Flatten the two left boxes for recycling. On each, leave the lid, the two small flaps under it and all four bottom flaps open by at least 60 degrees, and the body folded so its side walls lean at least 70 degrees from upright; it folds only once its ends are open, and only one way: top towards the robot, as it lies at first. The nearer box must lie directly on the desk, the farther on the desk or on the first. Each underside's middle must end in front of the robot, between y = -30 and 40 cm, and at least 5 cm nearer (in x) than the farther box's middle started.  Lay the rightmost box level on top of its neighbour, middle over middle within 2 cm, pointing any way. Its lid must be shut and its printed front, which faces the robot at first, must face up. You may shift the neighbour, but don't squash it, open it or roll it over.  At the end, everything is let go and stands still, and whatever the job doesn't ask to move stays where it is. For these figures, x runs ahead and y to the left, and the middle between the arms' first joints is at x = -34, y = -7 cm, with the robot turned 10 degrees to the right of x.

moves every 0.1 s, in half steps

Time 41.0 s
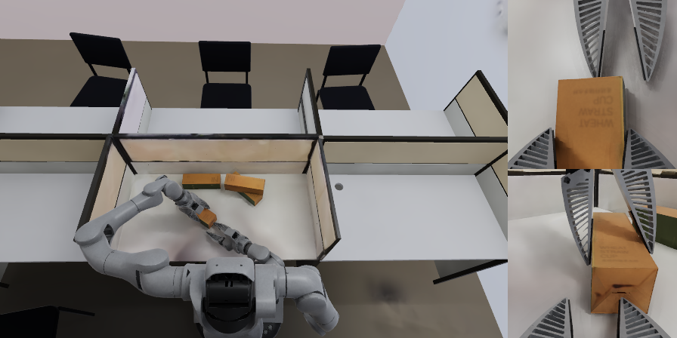C558 R454853382424540551556501583049e564793270 L444847398533595502446520418071e369732334

R492500507
R496500505
R496498505
R496494505
R495492503
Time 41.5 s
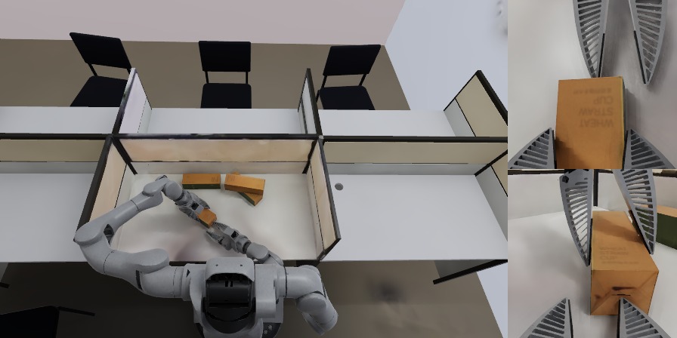C558 R453854383424541551556501583049e563794270 L444847399533595502446521418071e369732334

R495488503
R495486503
R495486503
R495484503
R500484500
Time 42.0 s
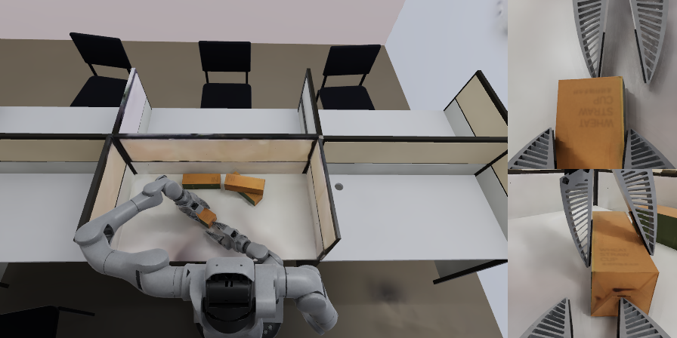C558 R453852383424541550556501583049e563794270 L444847399532595502446521418071e369731334

R504482498
R512488493
R517494489
R508510493
R499526498
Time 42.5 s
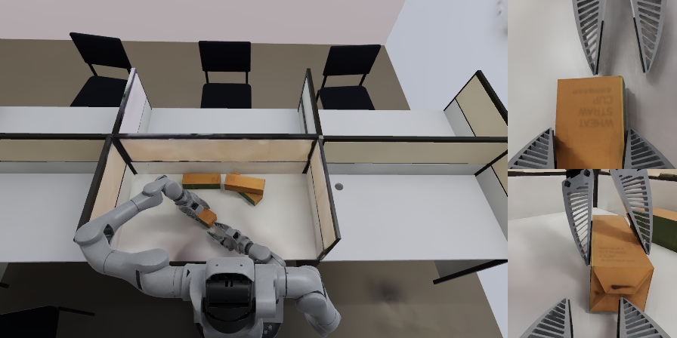C558 R455853381424541551556500583049e565793269 L444847399533595503446521418071e369731334

R489520506
R479500512
R485480510
R496474505
R508476498
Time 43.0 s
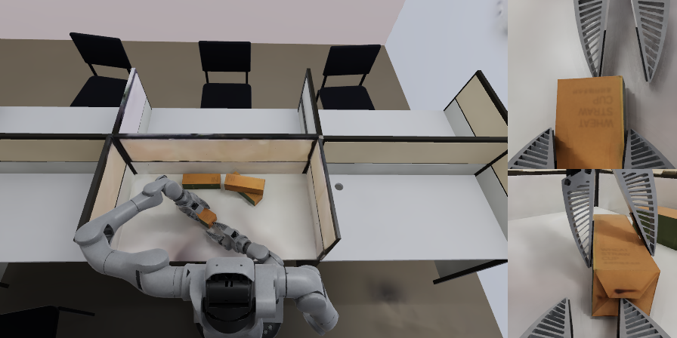C558 R453853382424541550556501583049e563794270 L444847399533595502446521418071e369731334

R518482490
R519480489
R517476489
R512470489
R509466491
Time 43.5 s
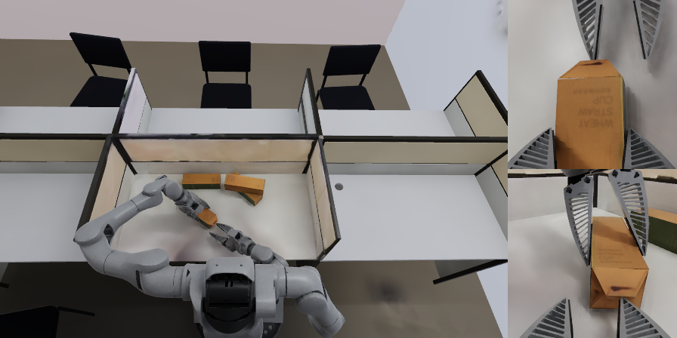C558 R458849379425542551556500583049e568791266 L444847399533594502446521418071e369731334

R509476491
R512488489
R505512493
R496534497
R493526499
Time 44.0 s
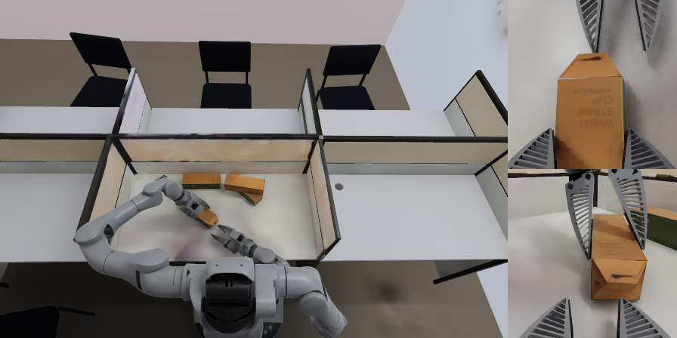C558 R460851378424541551556501583049e569790265 L444847399533594502446521418071e369732334

R495504503
R496496502
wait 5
R495504503
R489506506
R483506514
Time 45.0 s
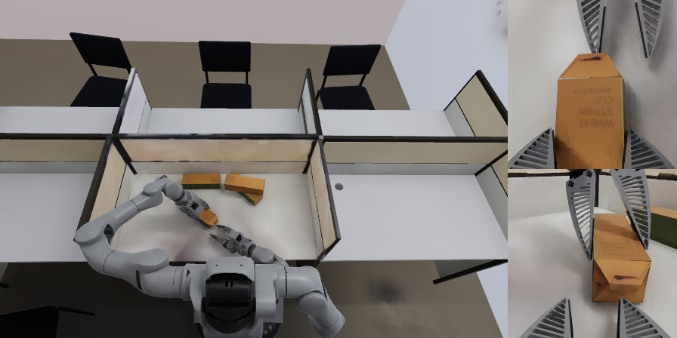C558 R458851379424540550555501583049e568791266 L444847399533595502446521418071e369732334

R477506520
R491492512
R507478501
R515468494
R514462492
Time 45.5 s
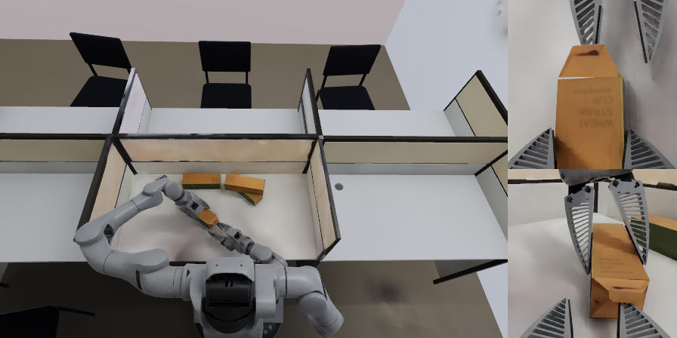C558 R457846380424540551556500583049e567792267 L444847399533595502446521418071e369732334

R503486501
R490504515
R482510521
R479512520
R479510516
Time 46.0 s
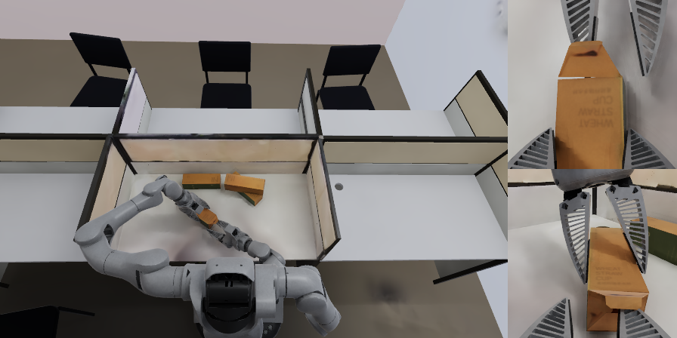C558 R453846384424540551556501583049e565793270 L444847399533595502446521418071e369732334

R481506515
R484506500
R488506486
R503504480
R513502474
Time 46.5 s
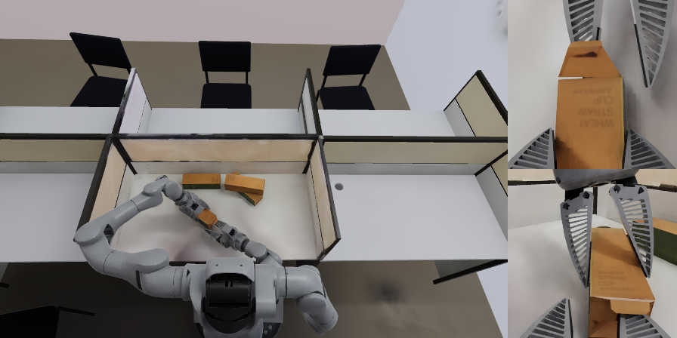C558 R451846384424540551556500583049e563794270 L444847398532595502446520418071e369732334

R515502469
R510502465 L500498504
R505502463 L500498504
R498502462 L502498504
R494500469 L503498505
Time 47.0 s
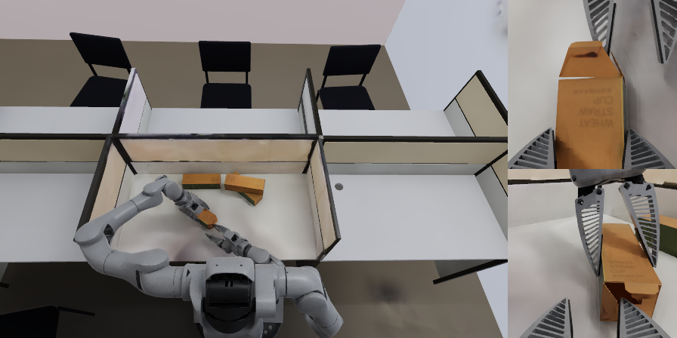C558 R453847376424541551556500583049e566791265 L444847398532595502446520418071e369732334

R494500476 L503498505
R492504493500500500540
R486506503500500500540
R486504508500500500540
R489502504499502498535
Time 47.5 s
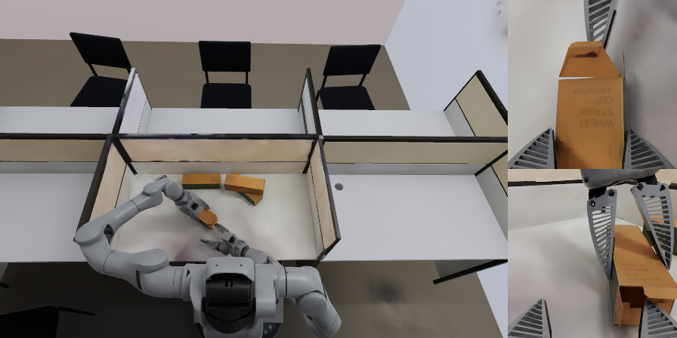C558 R450847375424540551556501583103e564791265 L444847398533595502446520418071e369732334

R483504498499502498524
R476502493500500500510
R473504506
R475506516
R477510524
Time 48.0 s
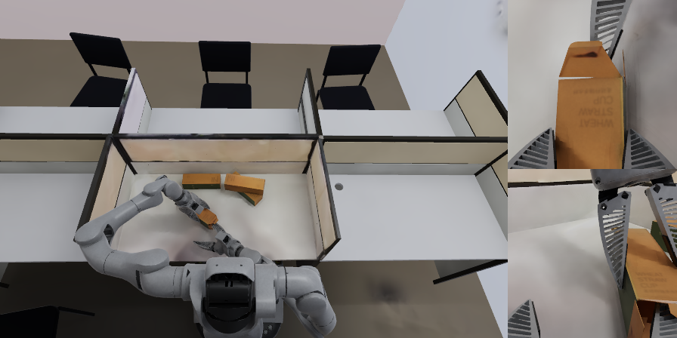C558 R444847376423540551555501583119e560793266 L444847398533595502446520418071e369732334

R479514523
R495510523
R509504525
R511502517
R508504510
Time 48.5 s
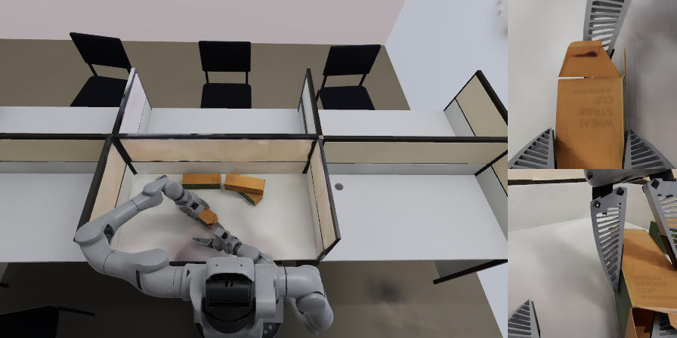C558 R442848380424540551555500583119e558794270 L444847399533594503446521418071e369732334

R515502499
R524502489
R529500486
R531500490 L496500497
R533498498 L496500497
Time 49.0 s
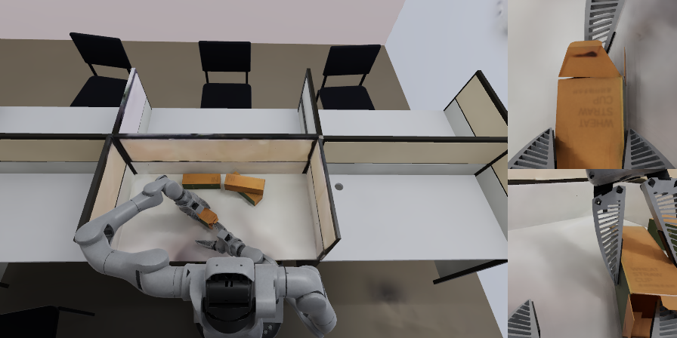C558 R446848377423540550555501584119e561793267 L445847399533594503446521418071e369732334

R536498503 L496502497
R537500514 L495502496
R537500521 L496502493
R529496523 L496502493
R515496510 L499504494
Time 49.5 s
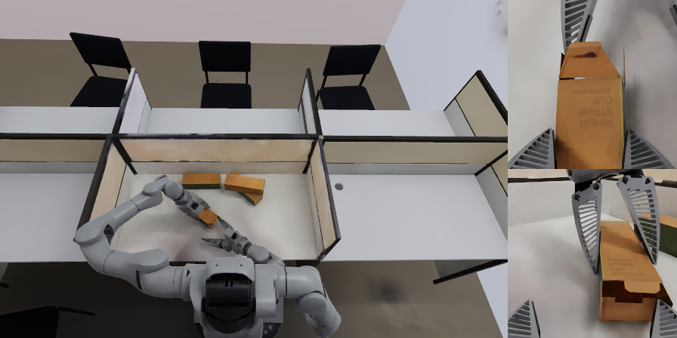C558 R454848380424541551556500583119e565792267 L444847399533594503446521418071e369731334

R498494496500500500495 L498502496
R485492485500500500495
R475498488497500499489
R474504498497500499489
R475504513500502500489
